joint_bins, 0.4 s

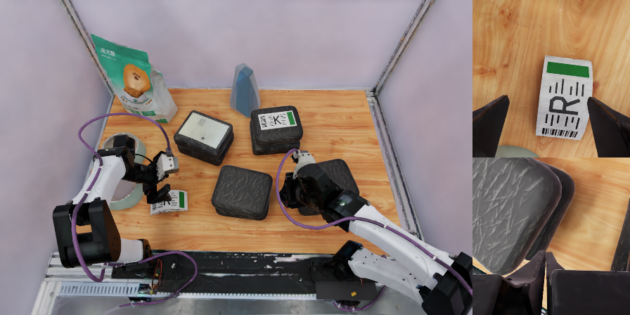R joints 42 53 36 -25 2 31, 197 -115 125, 58 47 -67, 30 -88 -36, 0. L joints 9 79 51 -57 43 82, 240 251 89, 16 -66 -73, -97 -25 2, 84. Camera -156 6 947, 51 2 -86, 2 -100 -1

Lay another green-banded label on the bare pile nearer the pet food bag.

128 128 129 127 128 129 0 134 130 125 123 128 150 255
